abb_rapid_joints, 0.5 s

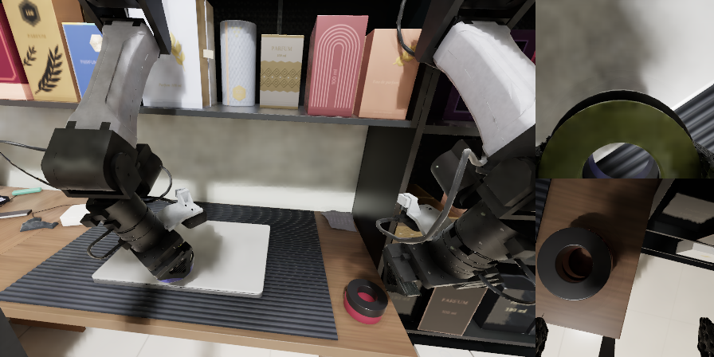R joints 3 189 45 79 -3 -9, 221 -215 113, 42 6 -91, 22 -98 3, 93. L joints 5 190 59 63 12 38, 251 211 75, 37 -19 -91, -56 -82 -6, 71. Camera -81 11 398, 92 7 -38, 9 -100 4
T_ROB_R: MoveAbsJ [2.8,189.2,45.5,78.7,-3.2,-9.1], vmax, fine, tool0;
T_ROB_R: g_MoveTo 93.3;
T_ROB_L: MoveAbsJ [4.7,190.5,58.9,63.2,12.1,37.8], vmax, fine, tool0;
T_ROB_L: g_MoveTo 71.2;

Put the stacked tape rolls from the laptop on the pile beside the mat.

T_ROB_R: MoveAbsJ [-23.5,180.4,37.8,73.1,-14.9,-35.8], vmax, fine, tool0;
T_ROB_R: g_MoveTo 94.0;
T_ROB_L: MoveAbsJ [-23.9,192.3,52.9,81.2,-3.9,14.3], vmax, fine, tool0;
T_ROB_L: g_MoveTo 54.5;
